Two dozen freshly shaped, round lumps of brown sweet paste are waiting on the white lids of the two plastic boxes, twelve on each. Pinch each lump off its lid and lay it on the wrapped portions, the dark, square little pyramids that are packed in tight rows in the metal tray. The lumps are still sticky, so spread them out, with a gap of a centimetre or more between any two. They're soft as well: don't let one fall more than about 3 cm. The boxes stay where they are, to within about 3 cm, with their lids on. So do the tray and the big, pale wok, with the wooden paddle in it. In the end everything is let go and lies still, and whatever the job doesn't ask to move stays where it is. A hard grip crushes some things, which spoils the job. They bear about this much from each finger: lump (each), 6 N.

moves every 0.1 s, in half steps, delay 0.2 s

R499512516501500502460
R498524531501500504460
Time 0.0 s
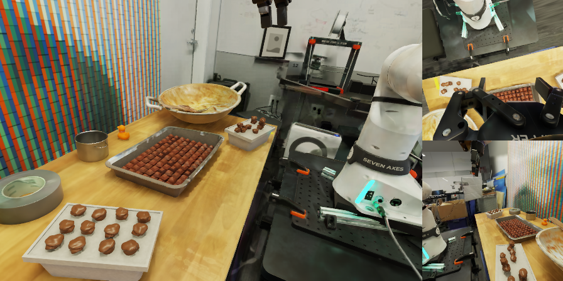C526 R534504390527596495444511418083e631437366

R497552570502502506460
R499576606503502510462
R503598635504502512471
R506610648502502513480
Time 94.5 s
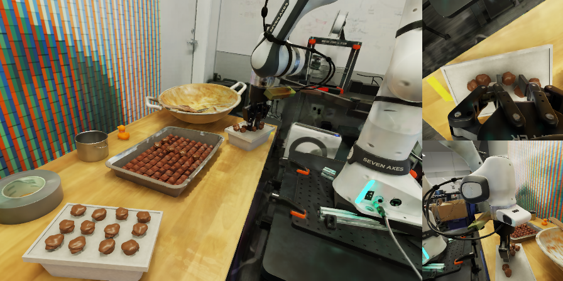C526 R549593463501600500422501438032e591440401

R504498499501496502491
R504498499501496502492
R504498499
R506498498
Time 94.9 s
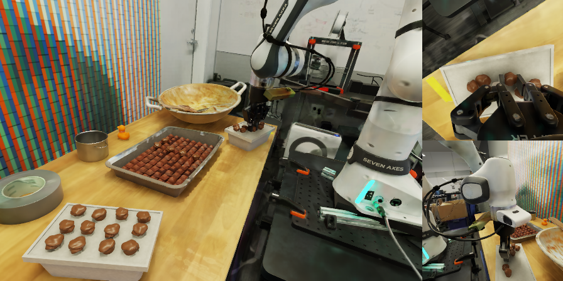C526 R549593463501600500422501437023e590440402

R508500497
R508500497
R508500497
R506498498
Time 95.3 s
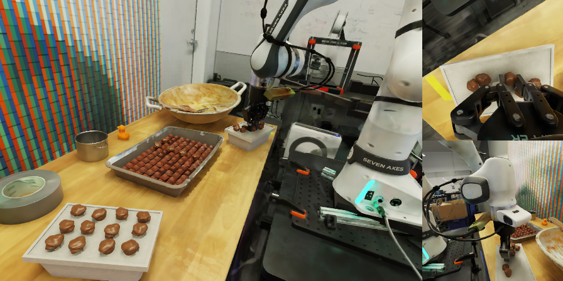C526 R549593463500600501423501437023e590440402

R506498498
R506490495
R507482492
R504470492
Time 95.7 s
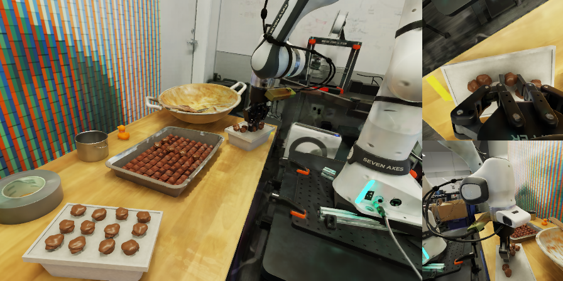C526 R550594463500600501423501436023e590440402

R502458493
R500458497
R503460500
R504470499
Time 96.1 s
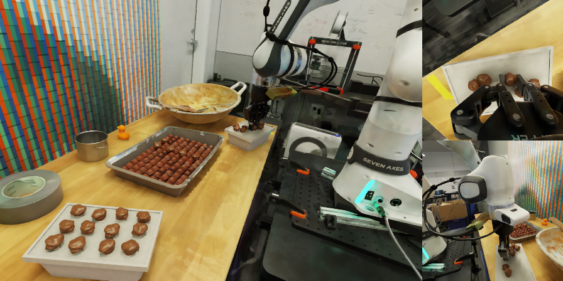C526 R550592463499600501423500436023e592439401

R506480498496502495500
R508486497496502495500
R508490497496502495500
R506490498496502495500
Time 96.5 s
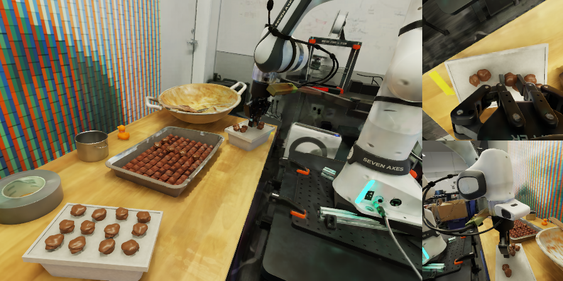C526 R549589463498600501424499435023e595438399

R506490498496502495500
R503488500
R500490503
R497494502
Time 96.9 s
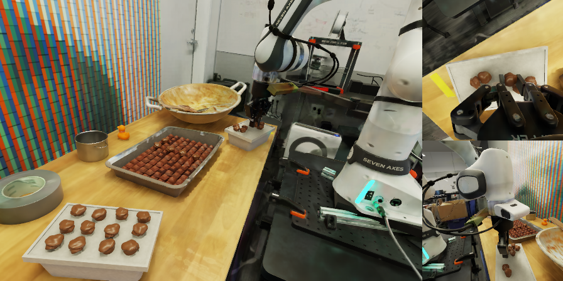C526 R550588462500600500423500436023e595438399

R497498502
hold
hold
R497504500
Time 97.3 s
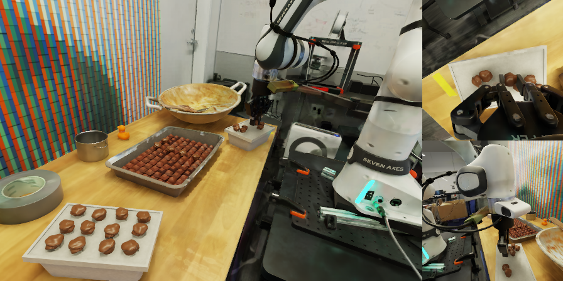C526 R550587463500600500423500436023e596437398

R497504500
hold
hold
hold
hold
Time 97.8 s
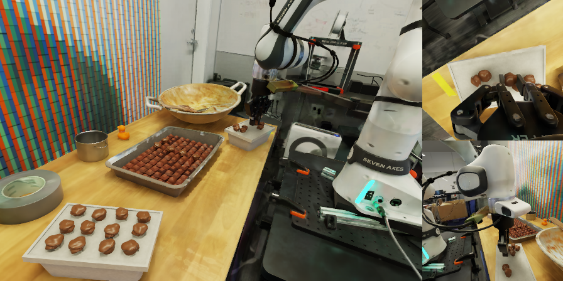C526 R550587463500600500423500436023e596437398

hold
hold
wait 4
R494482495
R489466488
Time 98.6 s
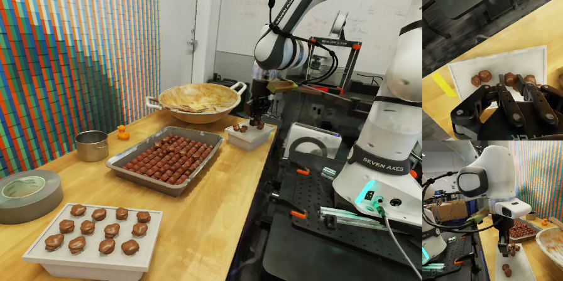C526 R550587463501600500423500436023e596438398

R442462473
R399462458
R356470440
R333482430
R325492429
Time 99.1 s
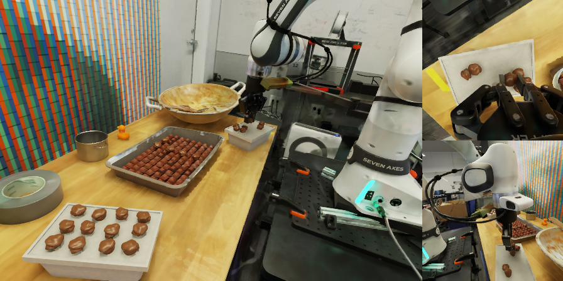C526 R541584460500600500423500436023e595437397

R325502433
R325508439
R324512442
R325524443
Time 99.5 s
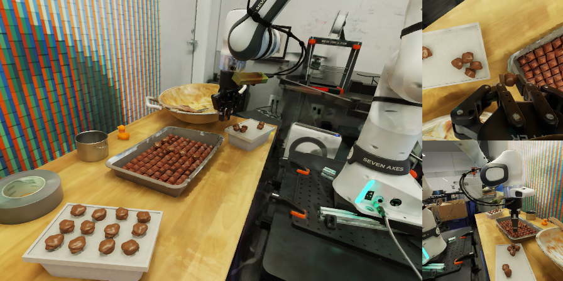C526 R515581449499600501424500435023e587439395

R325538443
R351570457
R374598469
R420610487
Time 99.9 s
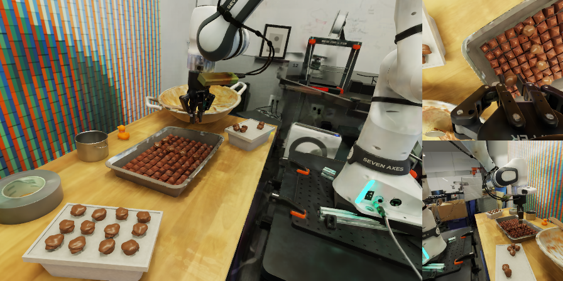C526 R490583439499600501424500435023e574446396

R452608499
R475582504
R488556501
R490526497499504506500
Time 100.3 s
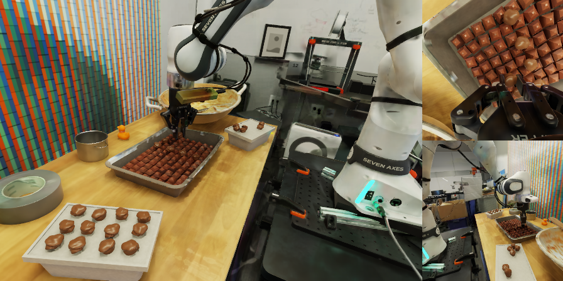C526 R479597436502600501424502435023e560456398

R490506497499504506500
R489496496498504507500
R489496496498502507500
R492496496498502507500
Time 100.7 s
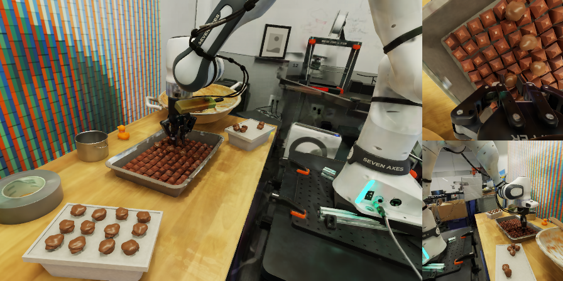C526 R479603436503600501424503436023e557459399

R492496496496502505500
R496498495
R498498497
hold
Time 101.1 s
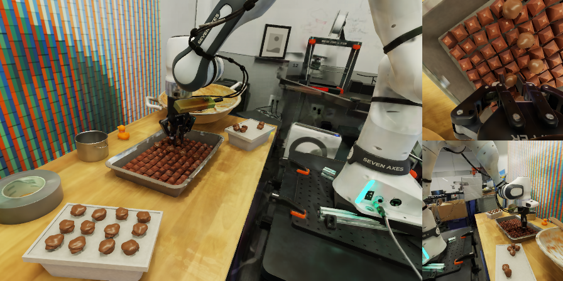C526 R478603436501600501423502436023e557459399

hold
hold
hold
hold
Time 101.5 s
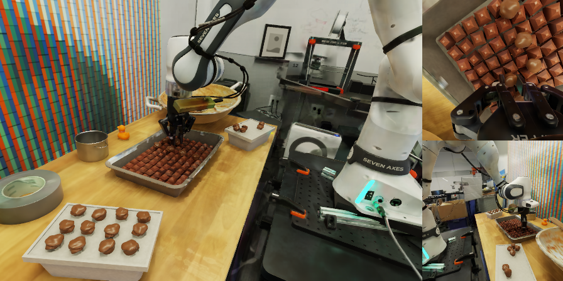C526 R478603436500600500422500437023e557459400

hold
hold
hold
hold
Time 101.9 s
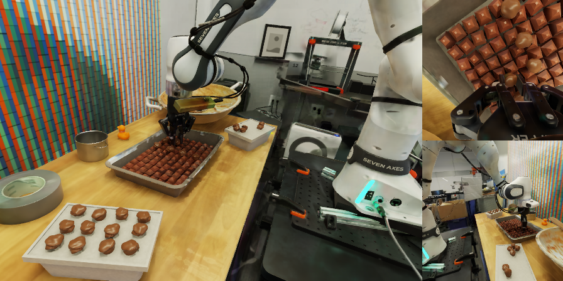C526 R478603436500600500423500436023e557459400

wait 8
R503498498502500499512
R502500499502500499512
R502500499502500499510
hold
hold
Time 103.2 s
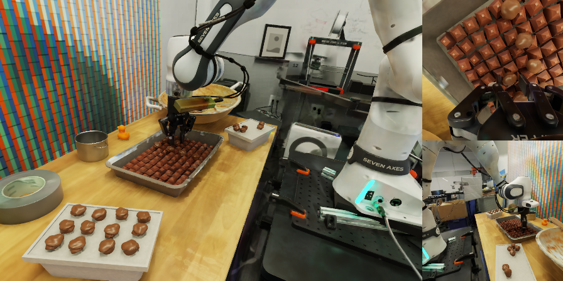C526 R478603436500600500423500436034e557459400

hold
hold
hold
hold
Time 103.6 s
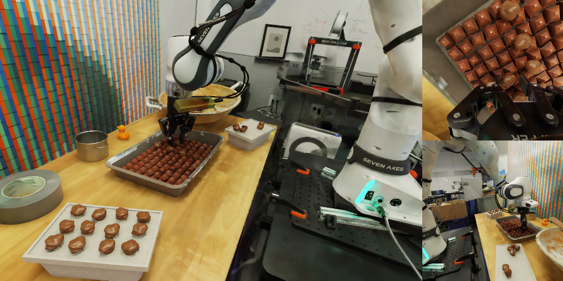C526 R478603435500600500423500436035e557459400

hold
hold
R504480499
R510462497
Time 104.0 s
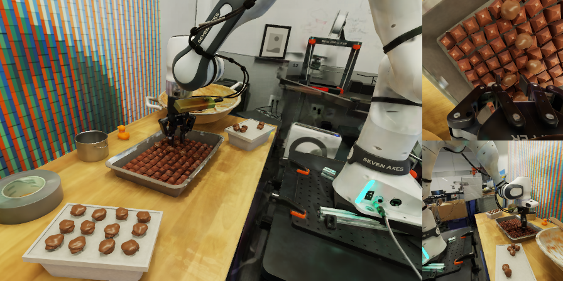C526 R478603436501600500423500436035e557459399

R524418505
R541382512500502500500
R580380537499504498500
R616394558499506498500
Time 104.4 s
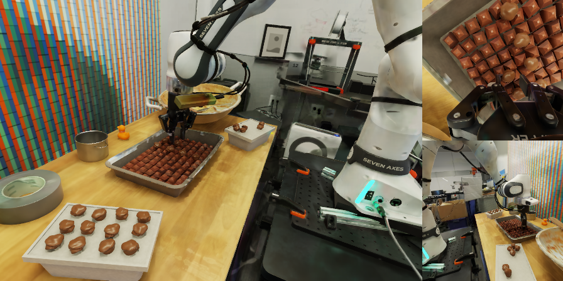C526 R478597436500600501423500437035e560456398

R652432576499506498500
R672466584498504497500
R679488583498504497500
R673496581
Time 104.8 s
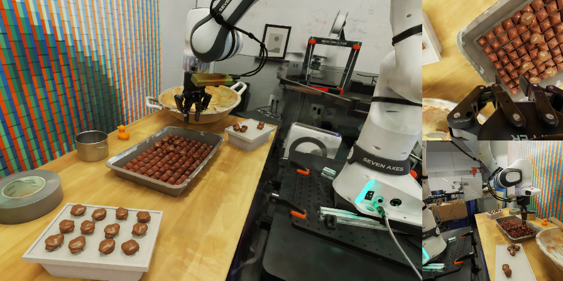C526 R492583446500600501419500441035e573446397

R652498574501502502500
R635496567501502504500
R605494554
R583492545502498503500
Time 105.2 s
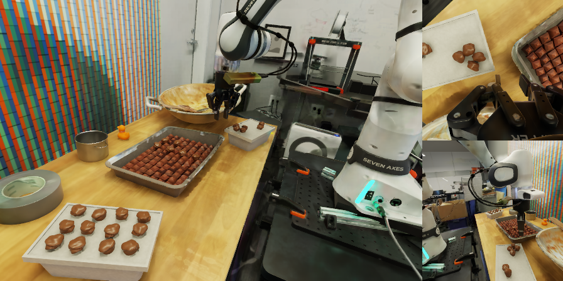C526 R519583458502600499417501445035e584441399

R554492532
R535494524502496503500
R516494515502496503500
R505496514502494503500
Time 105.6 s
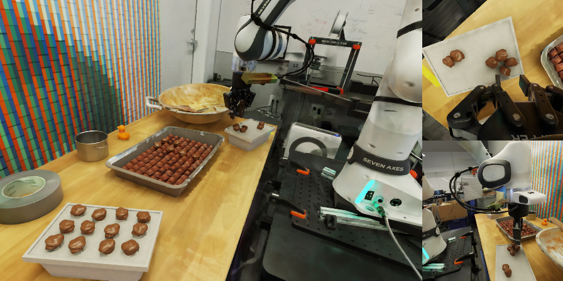C526 R532583464502600499415501447035e589440399

R500496513502494503500
R497496512502494503500
R497496512502496503500
R497496512502496503500
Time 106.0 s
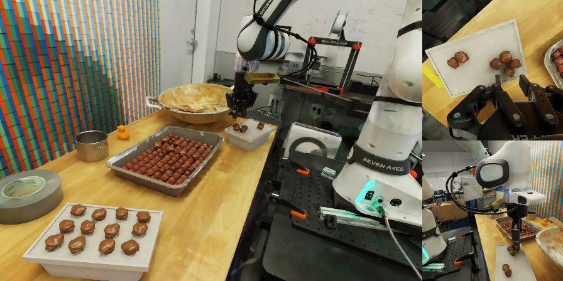C526 R534582465502600499416501446035e590439399

R498496511
R498498507
R497498502
R496498498
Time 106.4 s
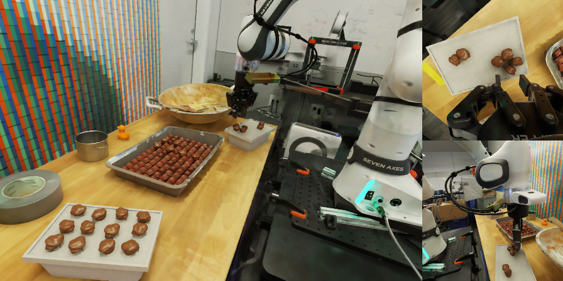C526 R534582466501600500416501445035e590439399

R496500498
hold
hold
hold
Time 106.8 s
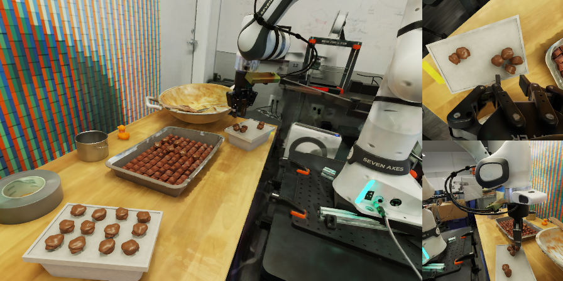C526 R534582466501600500417500445035e591439399

hold
R515502506500514500505
R530502513500526500505
R566504525500554500505
R596506535500576500500
R612504539500590500494
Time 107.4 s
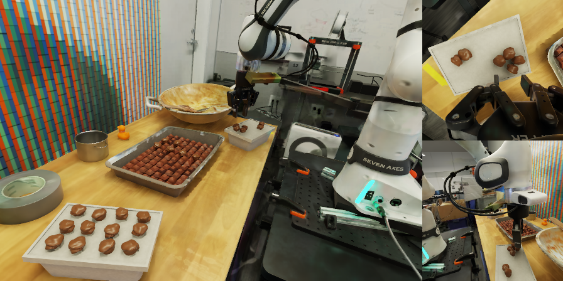C526 R536582468501600500413501450040e591439400

R615502537501598502494
R594500529501584502494
R576500521501568502500
R551500512501544502500
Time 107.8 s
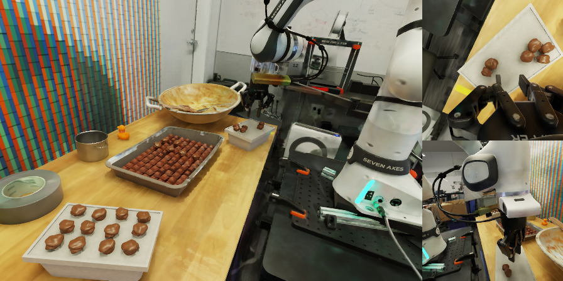C526 R552583474501600500400501490034e595438401

R532500506500526500500
R517500500500514500500
R508500497500508500500
R502500496
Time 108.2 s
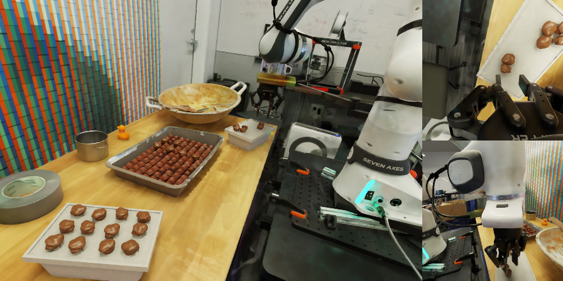C526 R560583477501600500401501512034e597438401

R502498496
R502498496
R502498496
hold
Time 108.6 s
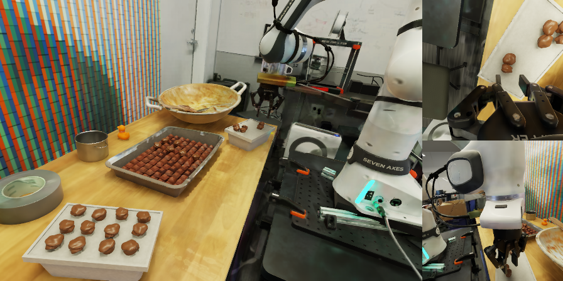C526 R560583477501600500401501513034e598438401

hold
hold
hold
hold
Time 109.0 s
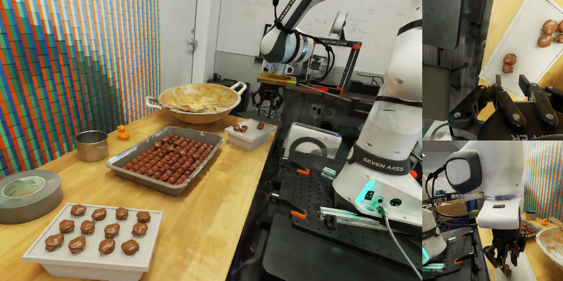C526 R561583477501600500401501515034e598438401

hold
hold
hold
hold
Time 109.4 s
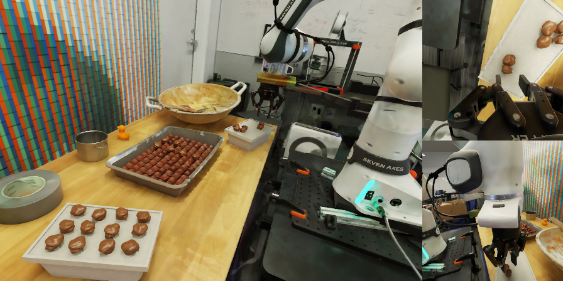C526 R561583477500600500401500515034e598438401

R498512504500502500500
R496524505500504500500
R495538504500512500500
R497552502500516500500
R494556502499516498500
R494554502499514498500
R492544503499510498500
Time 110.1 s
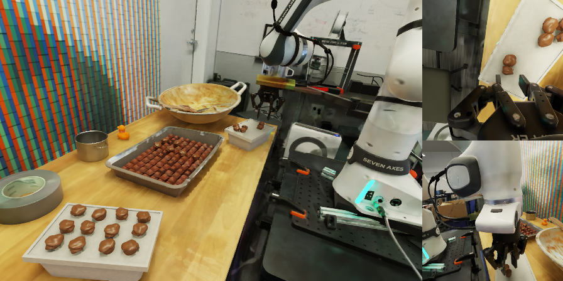C526 R561586477500600501402500520034e596438402

R491536504497506500500
R494524502
R496518501
R494514502500502500488
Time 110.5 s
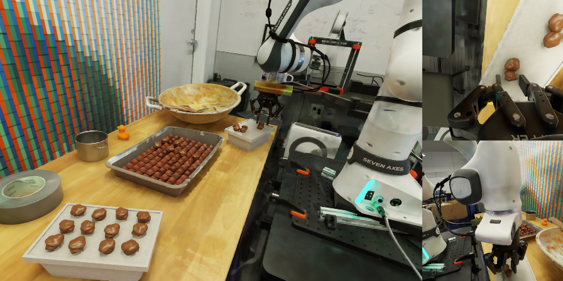C526 R561591476500600500403500524034e593440405

R495512504500500500488
R494512502500500500490
R496512501
R496512501
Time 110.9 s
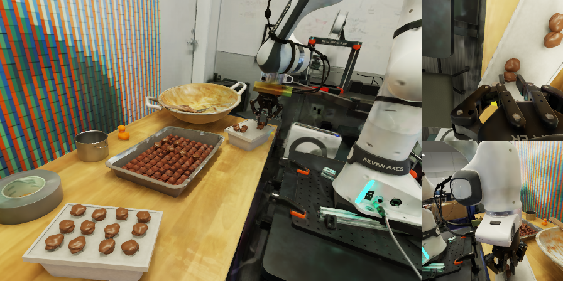C526 R561591476500600501403500525023e592440405

R496512501
R496512501
R496510501
R497508502
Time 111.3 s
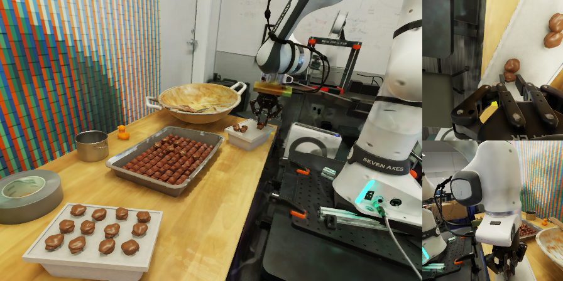C526 R561592476500600501403500525022e592441405

R498504504
R499502506
R502494506
R505486504
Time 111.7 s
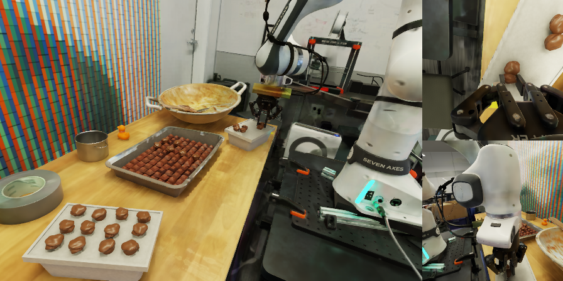C526 R561593476501600500403500525022e591441406

R505476504
R507466502
R506458505
R506454505
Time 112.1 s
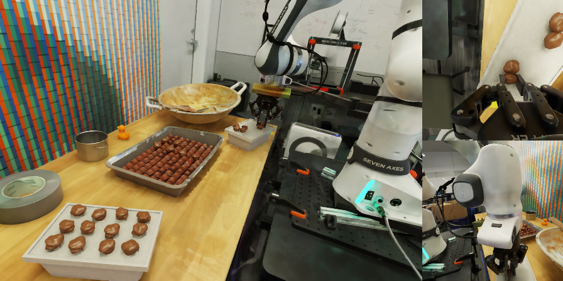C526 R560593476500600501403500525022e591441406

R508458501
R509466496
R510474493
R511478492
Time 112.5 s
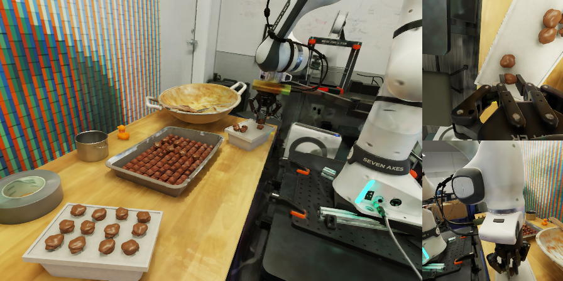C526 R560590478499600502403499524022e592440405

R513480490
R510482493
R505486494
R501492494
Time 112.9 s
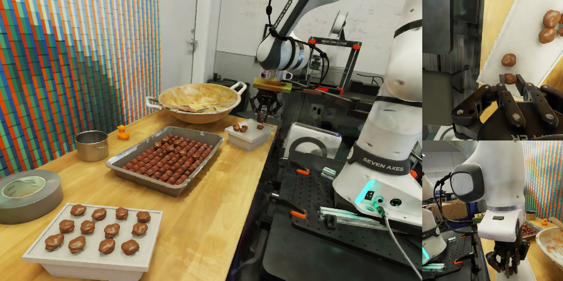C526 R561588478500600501403500524022e594440404

R500498493
R500504493
R500506493
R500504497
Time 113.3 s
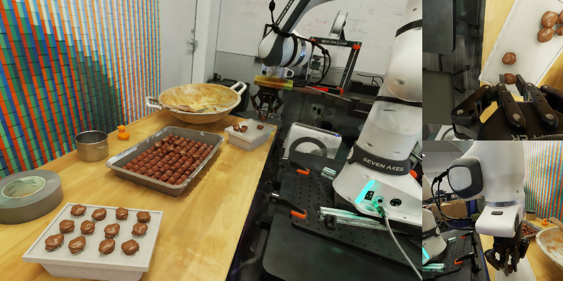C526 R561586478500600500403500525022e595439403

hold
hold
R500502503
R500502503
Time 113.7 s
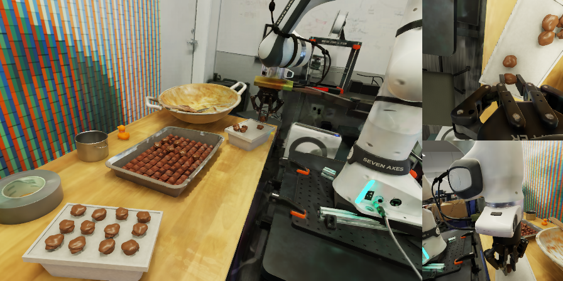C526 R561587477501600500403501525022e595439403

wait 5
R490490493
R481480484
R442480463
R410480443
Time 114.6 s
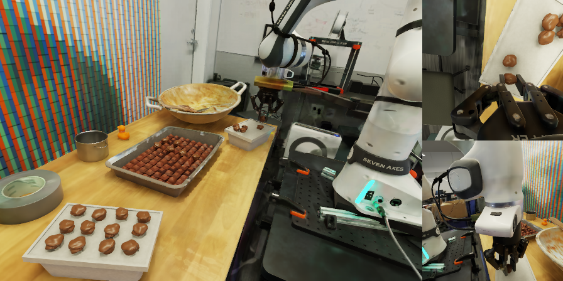C526 R561587477501600500403500525022e595439402

R377486419
R361492404
R357494399
R355494403
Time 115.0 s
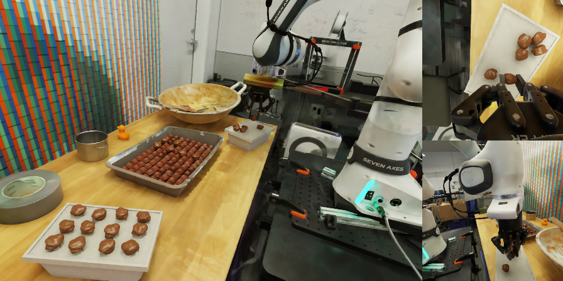C526 R547585470500600502403499524022e594438399

R356494410
R357498415496502495500
R355504416495502494500
R353510417495502494500
